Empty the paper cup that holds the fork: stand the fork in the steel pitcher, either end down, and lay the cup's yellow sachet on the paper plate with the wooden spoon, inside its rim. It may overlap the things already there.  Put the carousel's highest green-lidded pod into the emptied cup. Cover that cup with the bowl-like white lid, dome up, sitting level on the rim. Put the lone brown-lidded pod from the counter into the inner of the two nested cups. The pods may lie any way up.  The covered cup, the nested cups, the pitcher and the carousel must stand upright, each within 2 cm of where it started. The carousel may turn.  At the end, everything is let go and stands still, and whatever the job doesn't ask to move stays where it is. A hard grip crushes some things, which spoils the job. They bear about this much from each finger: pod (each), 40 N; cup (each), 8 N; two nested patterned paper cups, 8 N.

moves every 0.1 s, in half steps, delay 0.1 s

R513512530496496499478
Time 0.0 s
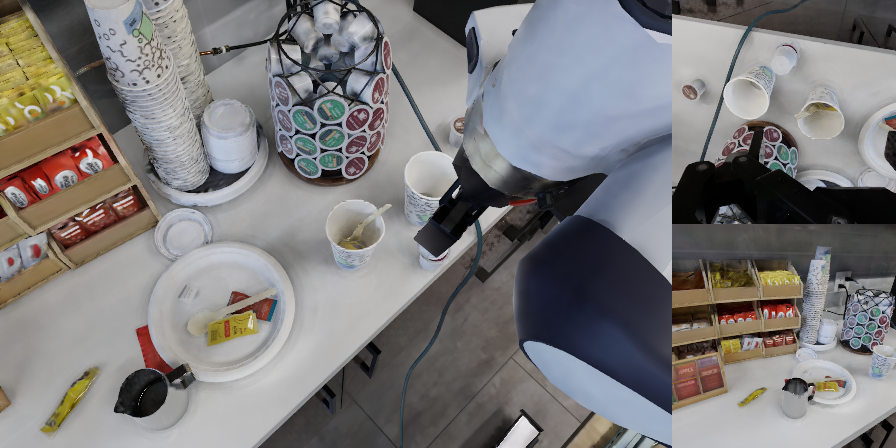C562 R531615322500596527435520427088e611540215

R525522562494494499478
R543538612490488499480
R556550653486484497490
R561558679485482496500
R561564689483482494500
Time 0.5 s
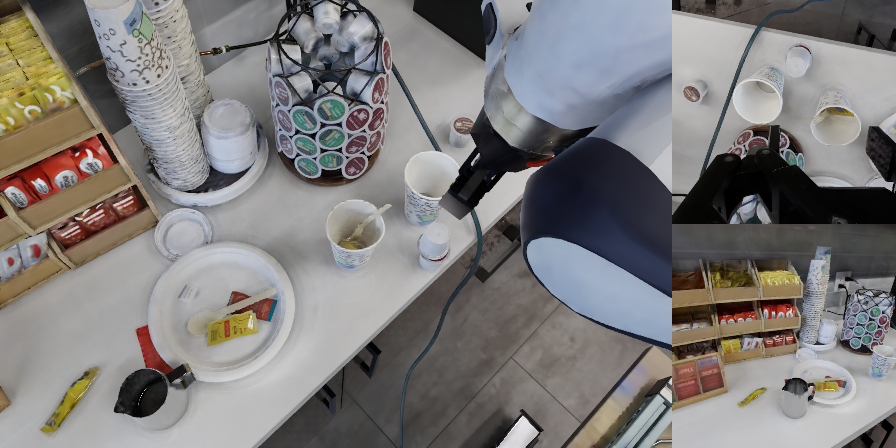C562 R538621334498598522438516423066e608538223

R552570691483480494500
R544574691483480496500
R538582689483480496500
R536588689483480496500
R533600684485478496500
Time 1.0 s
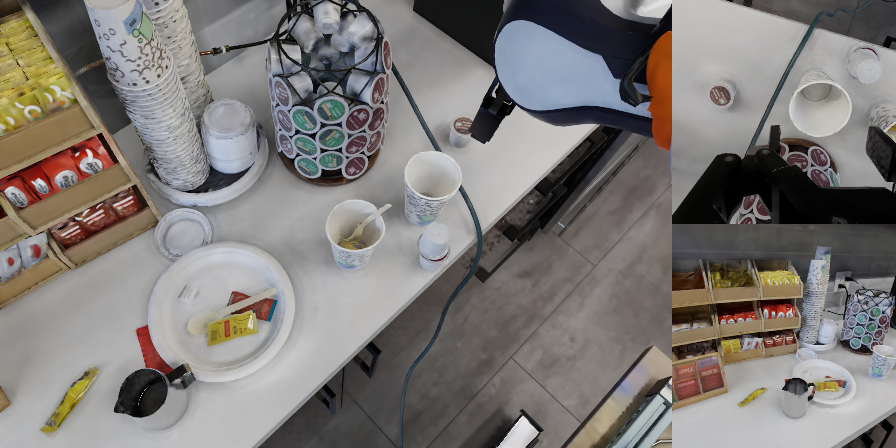C562 R549634364498599511447508416066e593536250

R532610680485478496500
R529626667485480494500
R528638654487484495500
R521648627489488495500
R514654605492490498500
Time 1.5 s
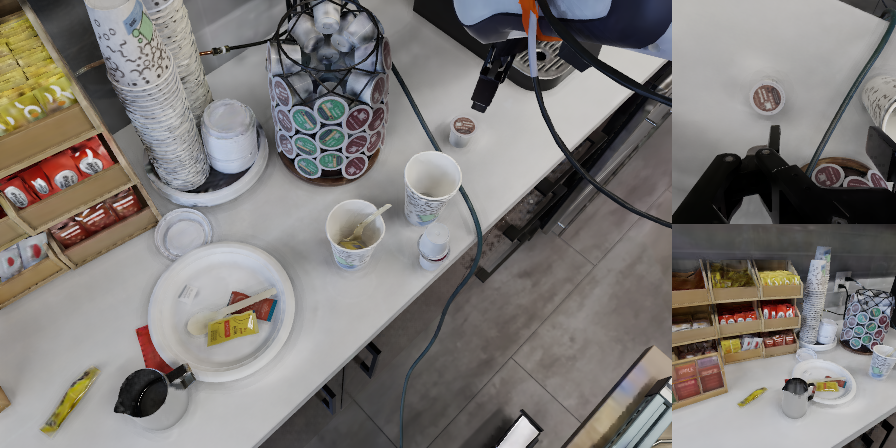C562 R557656391500600502455502411066e576547278

R503638577496492501500
R497620559
R493584542
R492554531
R492524525
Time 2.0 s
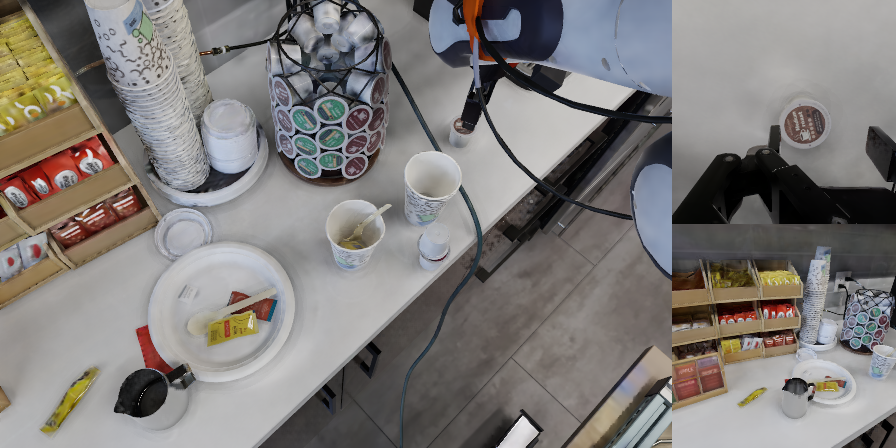C562 R559680401502600499457500410066e570561295

R491506518
R492498516
R493498513
R495500511
R495500511
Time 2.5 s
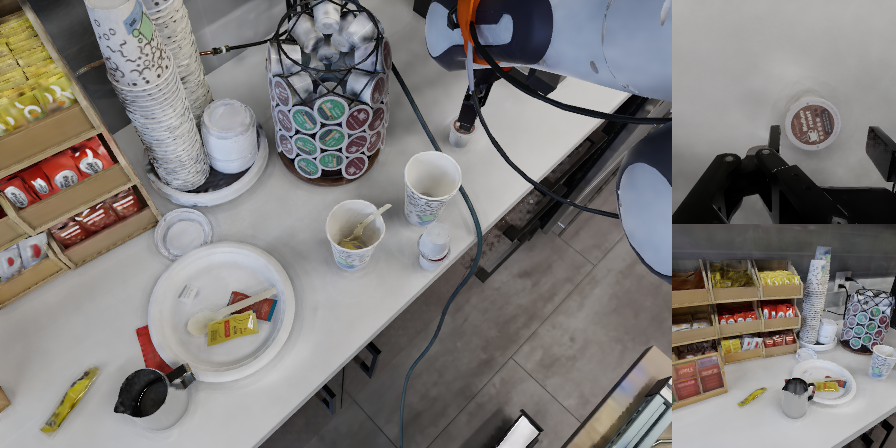C562 R559682402502600499457500410066e569563297

R496500509
R498502508
R499502504
R498502501
hold
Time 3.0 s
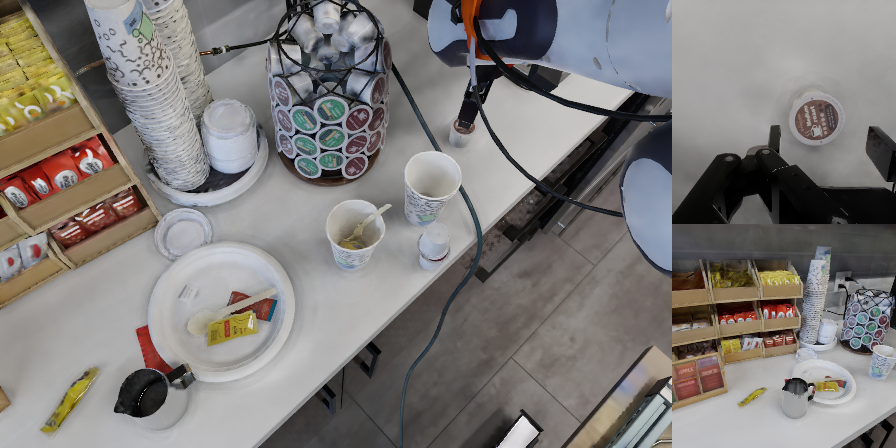C562 R558682404500600500458500409066e570563297

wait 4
R500518500
R500538500
R498554500
R498566500
R500556500
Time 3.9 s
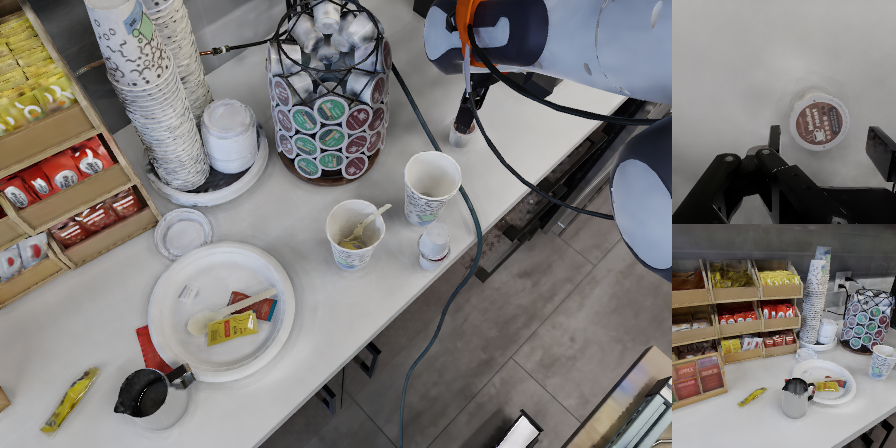C562 R558686404500600500458500409066e569565299

R500542500
R501520502
R500506502
hold
R500496502
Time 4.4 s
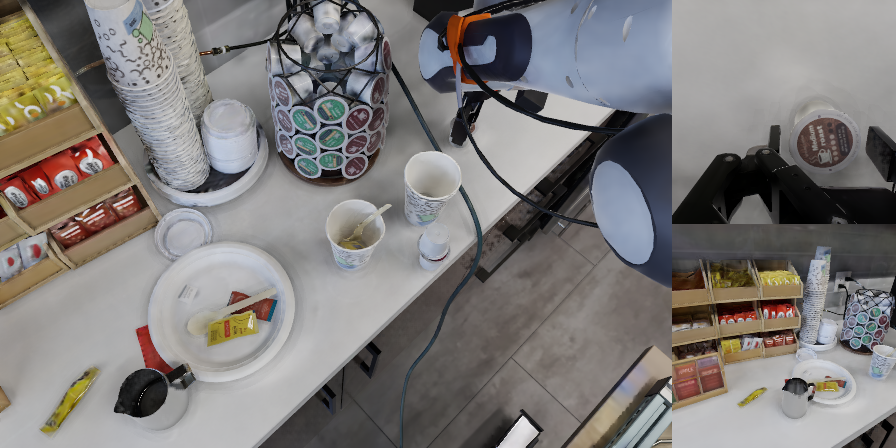C562 R558693404500600500458500409066e568568301

hold
hold
hold
hold
hold
hold
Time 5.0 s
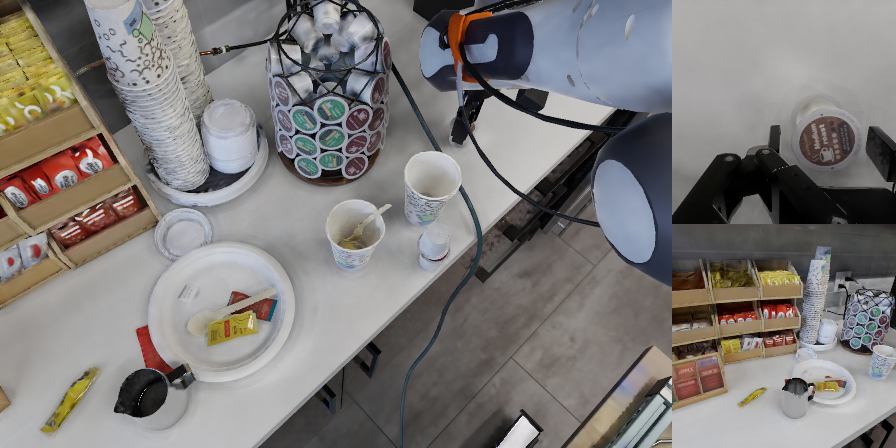C562 R558693404500600500458500409066e569568301

hold
R500498498500502500464
R500498498500502500464
R500498498500500500466
R500498498500500500476
R500498498500500500486
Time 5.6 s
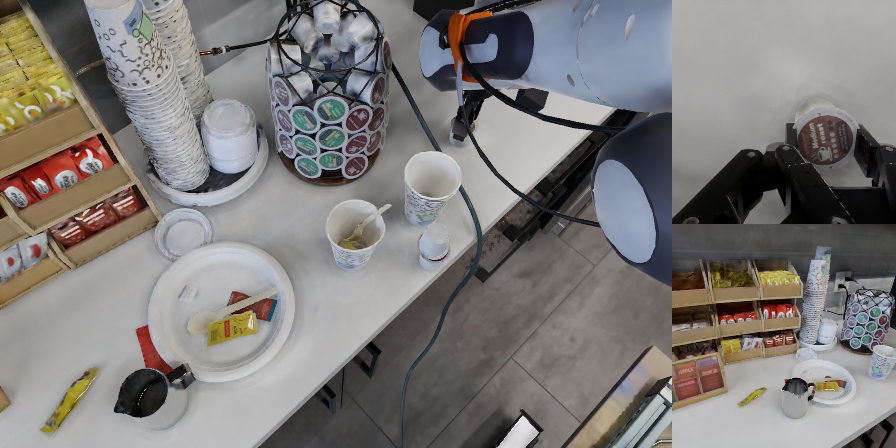C562 R558693404500600500458500409044e569568301

R500498498500500500486
R500498498500500500486
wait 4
R499462496
R498426491
R491374477
R490334460
R479318429497492495490
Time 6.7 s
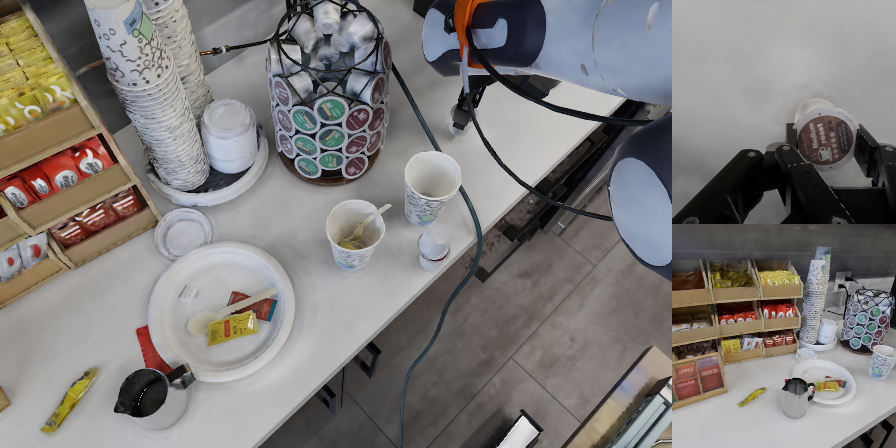C562 R556683405498600502459500409044e570564298

R471318404495486495490
R456350367496480493490
R447380344496474493490
R441436328498474493490
R439480321498472493490
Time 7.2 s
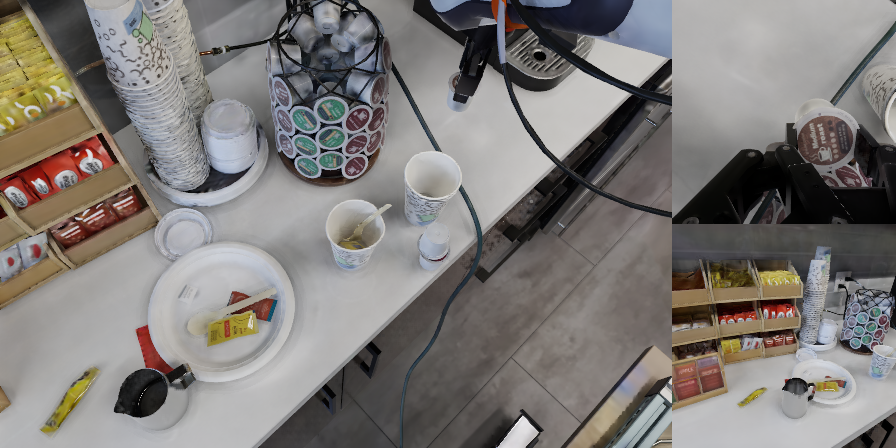C562 R547653390497600501472500404044e575548280

R453526345498480493490
R467554380500488494490
R487556424501496496490
R499550454
R505530479505504497490
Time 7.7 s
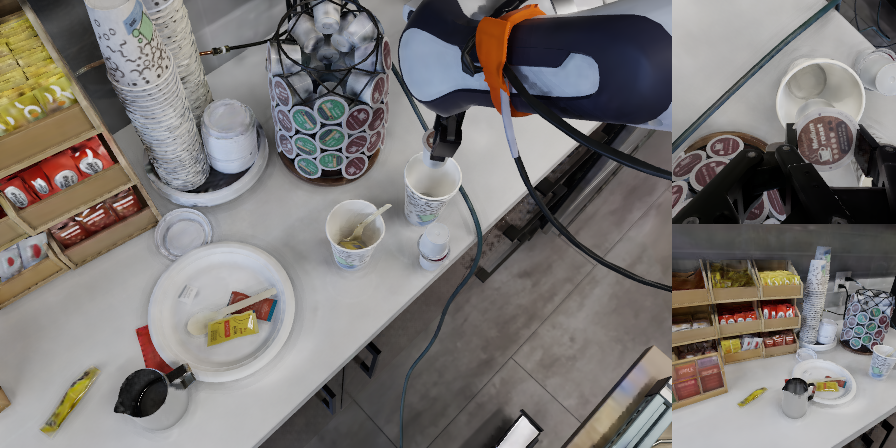C562 R536656367498600498485498401044e578541267

R506512491505504497490
R505500497505504497490
R502496499503504497490
R502496499503504497490
R502498499503504497490
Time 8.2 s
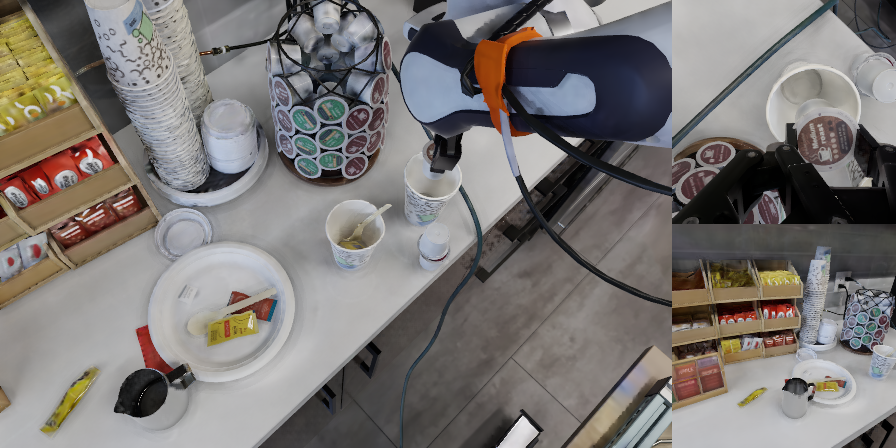C562 R537659365498600498485498401044e578540267

R502500499503504497490
hold
hold
R504500501
R505500503
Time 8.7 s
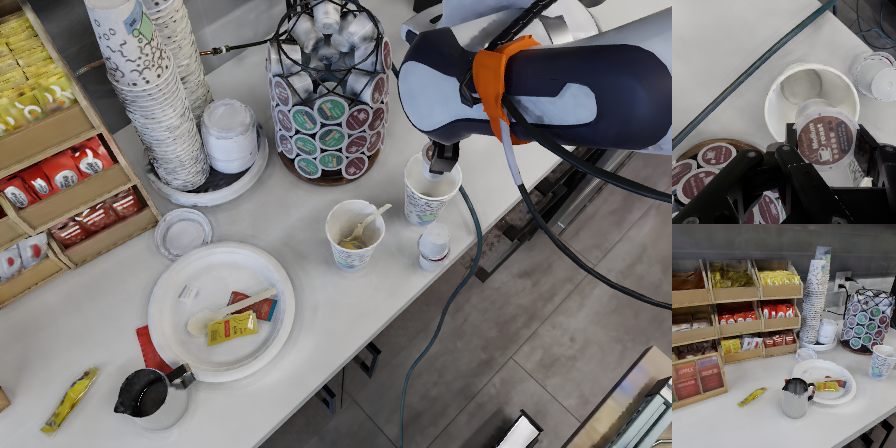C562 R537659364500600500483500401044e579540266

R503500503
hold
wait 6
R500512502
R499524504
R499542506
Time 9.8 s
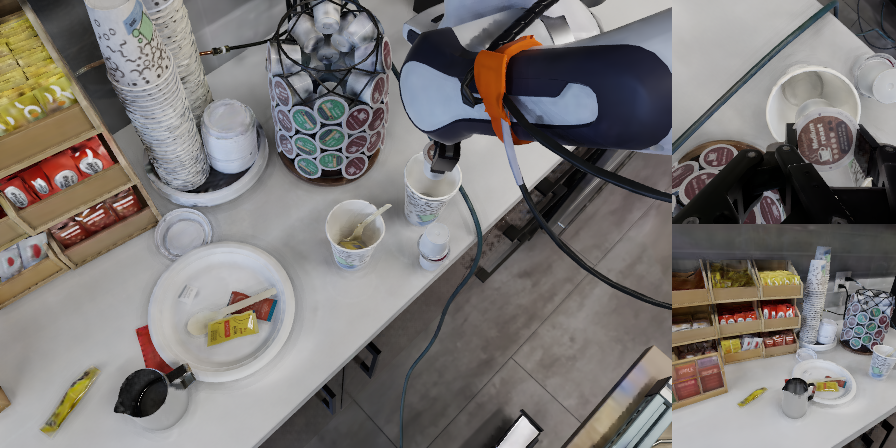C562 R537659365500600500483500401044e578540266

R498558508
R498560508
R497556505
R497548503
R495542503
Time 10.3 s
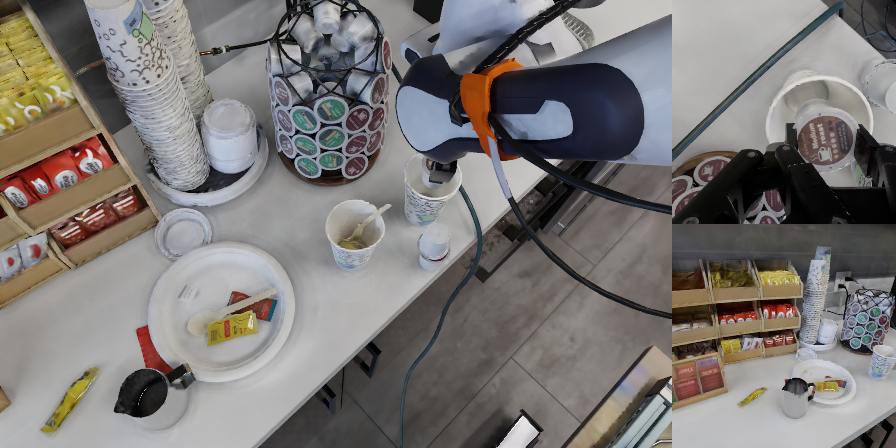C562 R538667365501600501483501402044e576542269

R495536503
R494530500
R493522502
R491516502
R491512502
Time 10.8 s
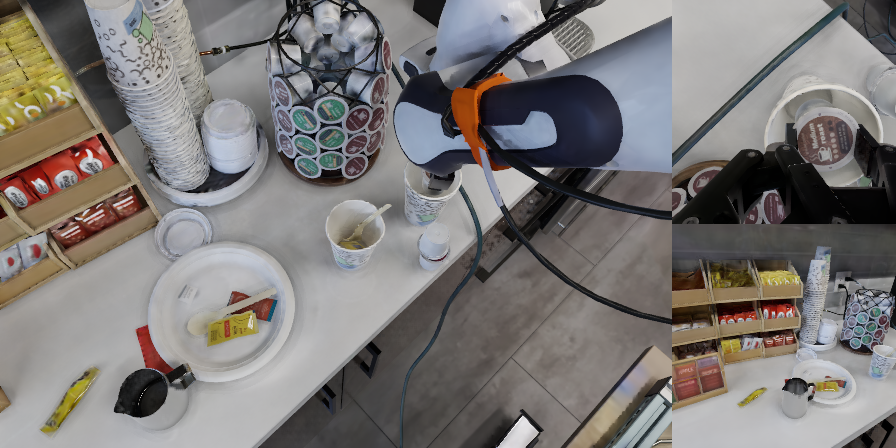C562 R538671365502600501483501402044e575543271

R491510502
R491510502
R491510502
R493510502
R495508503
R497504503
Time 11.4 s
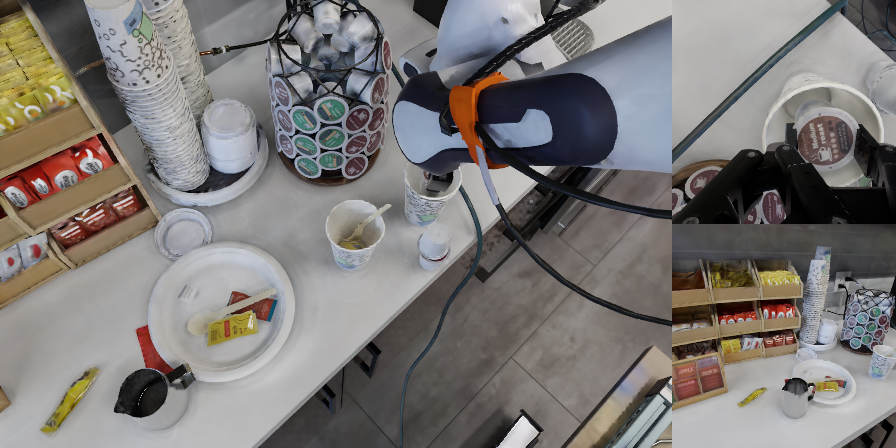C562 R538672365500600500482500402044e575543271

R497500503
R497498505
R499496506
R501498504
hold
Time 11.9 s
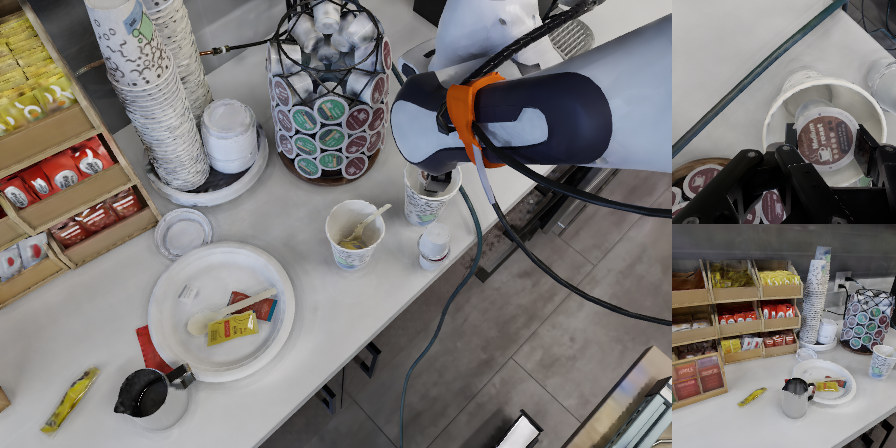C562 R537672365500600500483500401044e574543272

hold
hold
hold
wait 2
R500498498500500500514
R500498498500500500509
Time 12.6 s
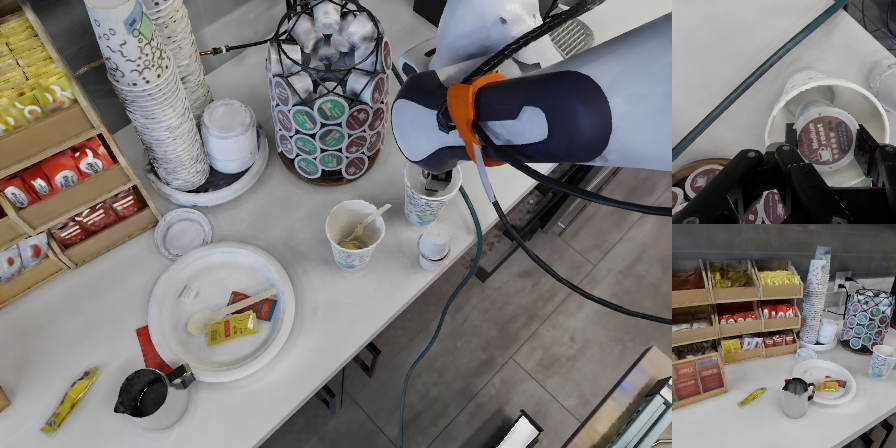C562 R537673365500600500483500401044e574543272

R500498498500500500509
hold
hold
hold
hold
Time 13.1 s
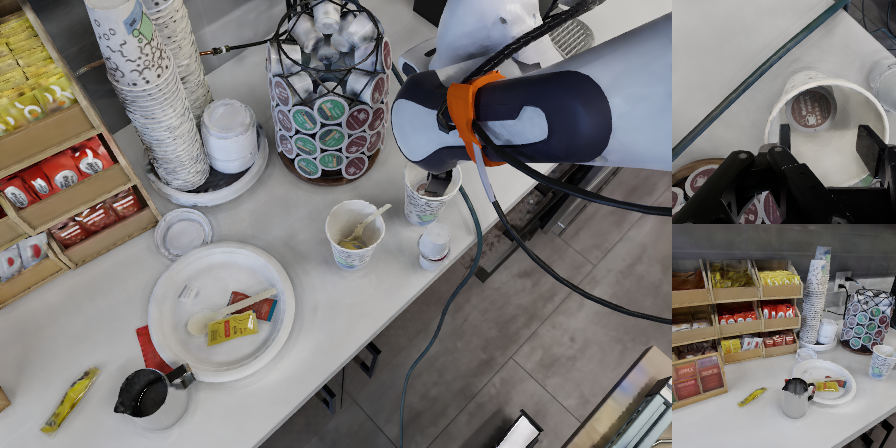C562 R537673365500600500483500401053e575543272

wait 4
R500480498
R500462498
R488416484500498500487
R475376471500498498487
R444376438509482496489
R416392410519470497500
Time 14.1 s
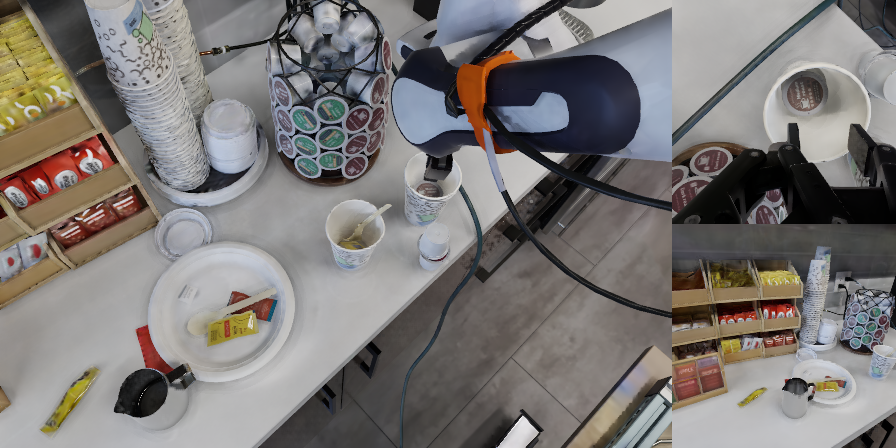C562 R535662364499600500485500401041e577541268

R404460391524466496500
R407526381522466495500
R443566417517480496500
R476580457511490499500
R502572490506498500500
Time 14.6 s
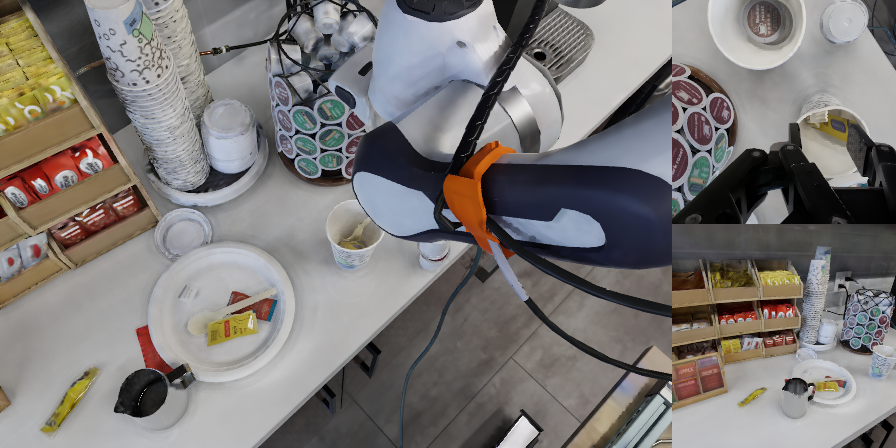C562 R517657348499600510506510401040e580537257

R510560511506502500500
R507548514506502500500
R505538514506502500500
R505526512
R505516512
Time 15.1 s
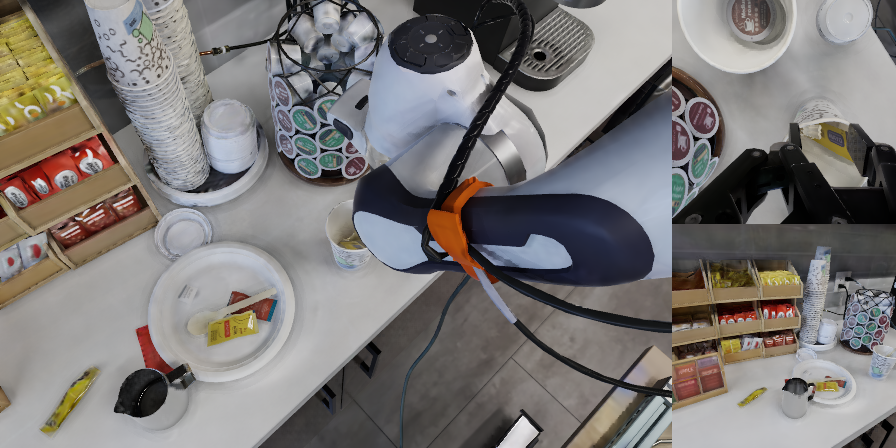C562 R517666347499599510507511401040e578538260

R506510510
R506508510
R506508510
R506508510
R507508506
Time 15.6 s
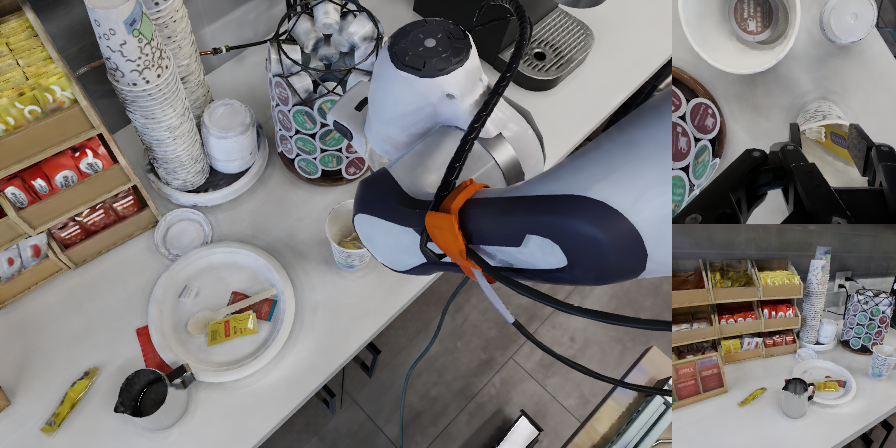C562 R517666348499599511507512401040e577538260

R504508501
R500504498
hold
hold
hold
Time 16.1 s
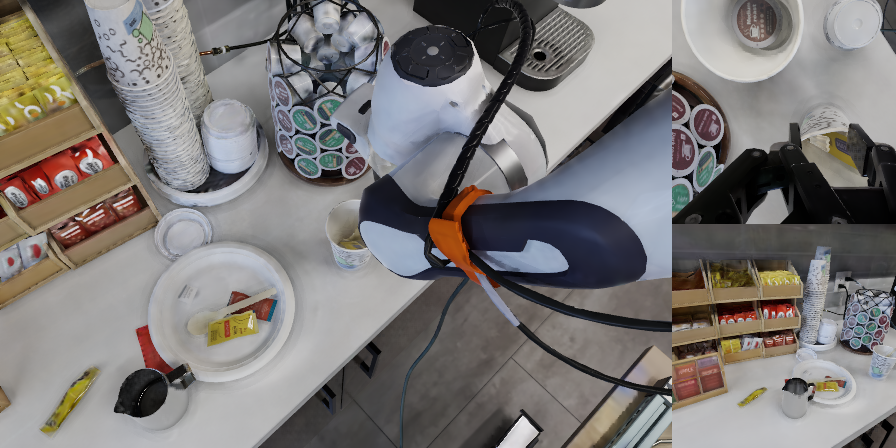C562 R518668348499599513506513401040e577539261

hold
hold
hold
hold
hold
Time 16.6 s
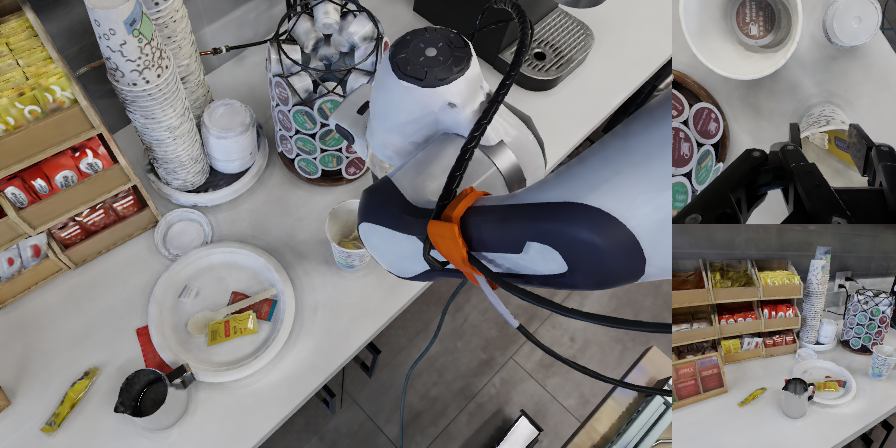C562 R518668348499599513506513401040e577539260

R500498500500500500460
R500498500500500500460
R500498500500500500462
R500498500500500500472
R500498500500500500482
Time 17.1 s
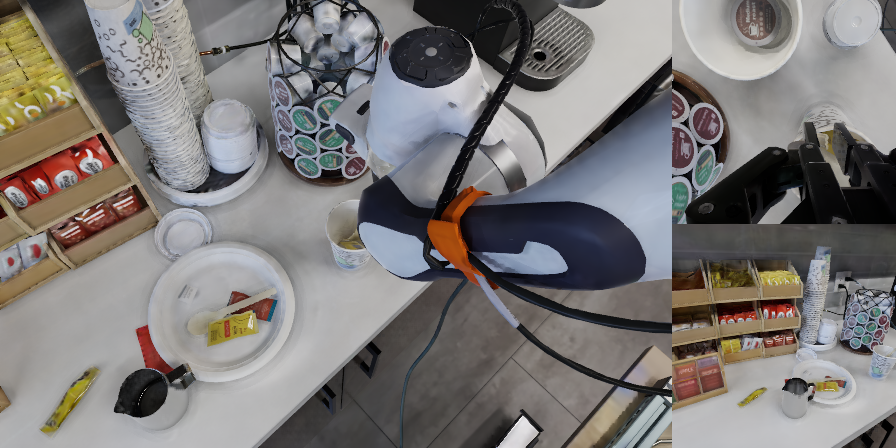C562 R518668348499599513506513401013e577539260

R500498500500500500492
hold
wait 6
R500468500
R500436500
R502388499
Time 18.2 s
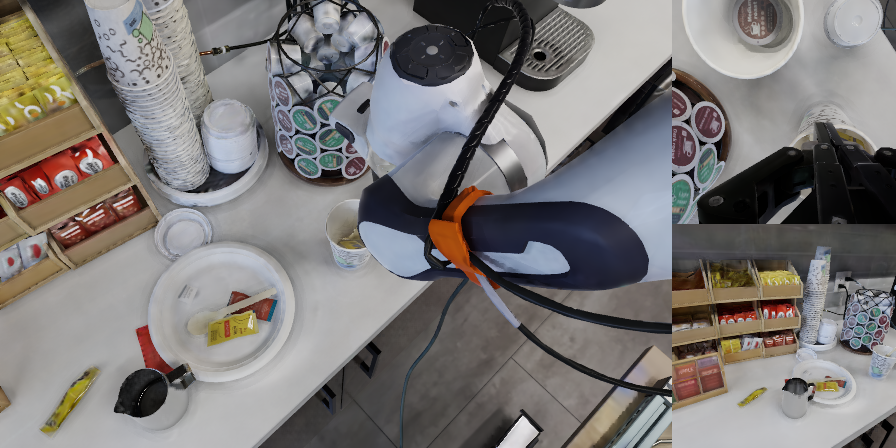C562 R518666348499599514506514401002e578538259

R503350497
R495338486
R488340476
R453386442
R419430413
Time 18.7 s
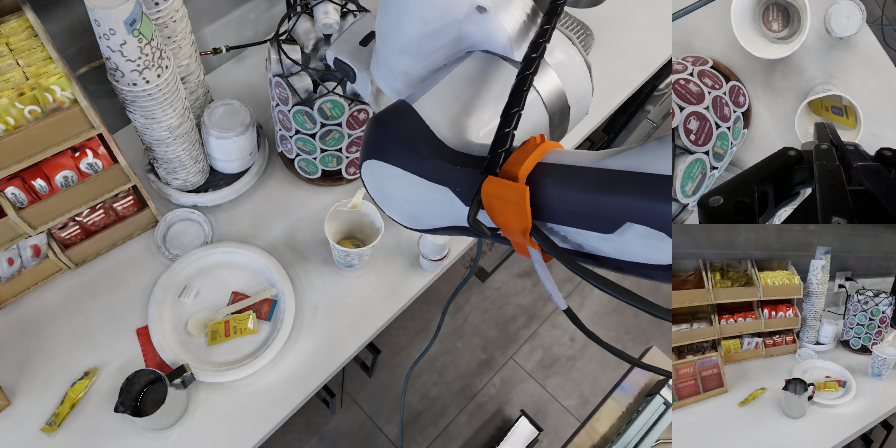C562 R516640348498599515505515401002e586535250

R384476381
R365504366495500497498
R360514361495500495498
R359516365497500495498
R360516371
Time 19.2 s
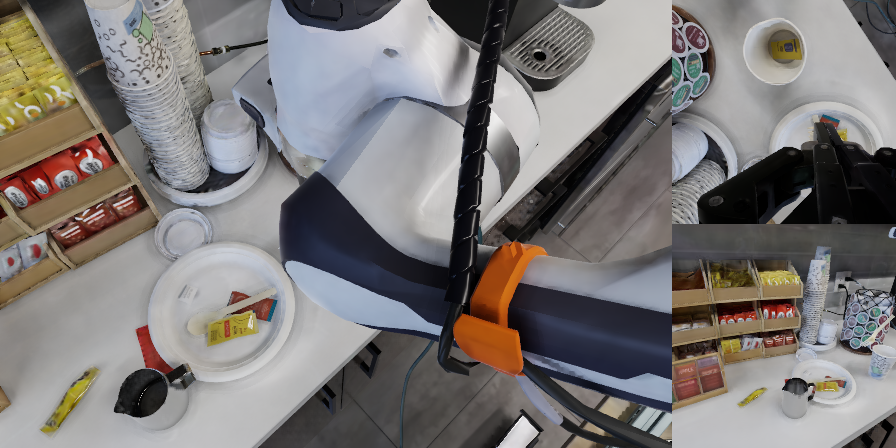C562 R495634325497599514506514401002e586535245

R357518374
R354518376495502495498
R353520375495502495498
R360518385495502495498
R370518396495500495498
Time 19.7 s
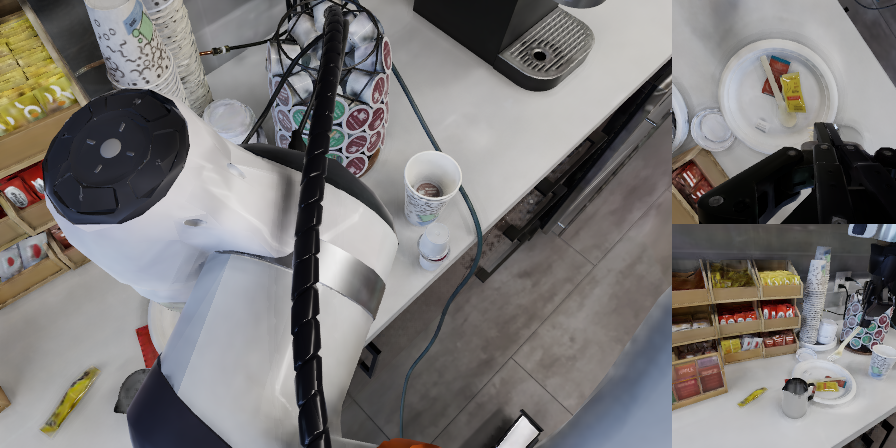C562 R469635299497599514506515401002e578536246

R391520418495500495498
R405522434498500493498
R430542459498502493498
R446562476497502495498
R461588490495502495498
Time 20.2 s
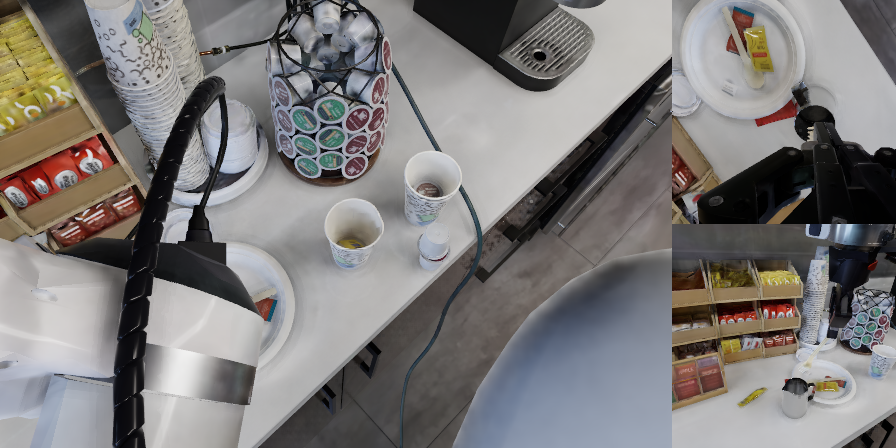C562 R452638285497599515506515401002e567539249

R468604498
R469618500
R471628501
R475620500
R482608499
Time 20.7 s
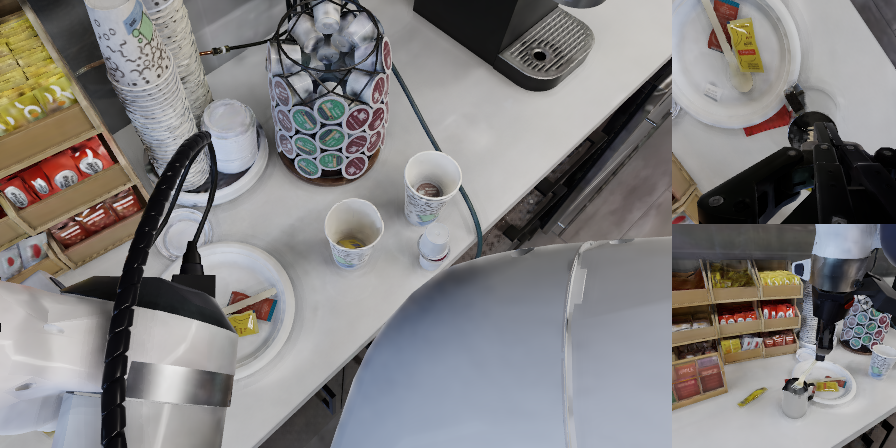C562 R448655284499599514506514401002e558543254

R488580499
R492556500
R494534499
R497520497
R497514497
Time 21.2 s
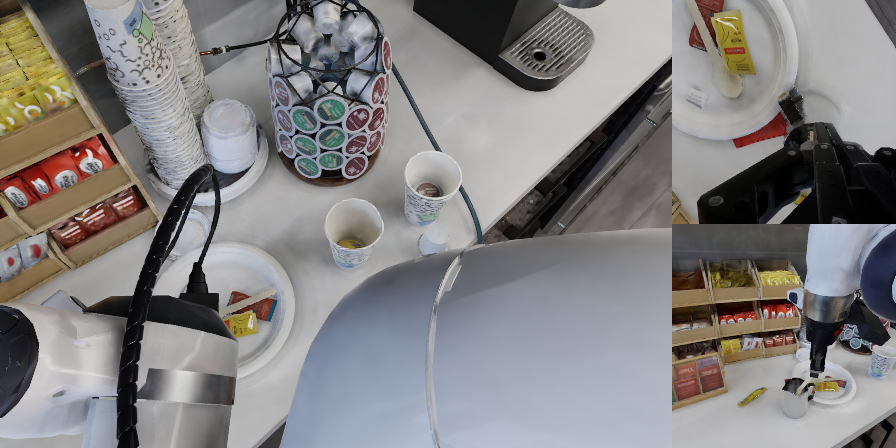C562 R447666284500599513506513401002e552547257

R497514497
R499514498
R499514498
R499514498
R499512498
R498508500
hold
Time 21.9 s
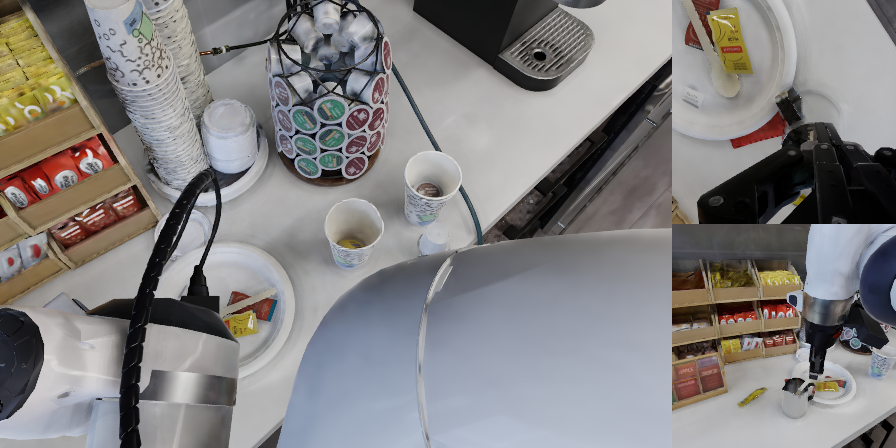C562 R447667284499599513506513401002e551547257

hold
hold
hold
R500498500500500500531
R500498500500500500531
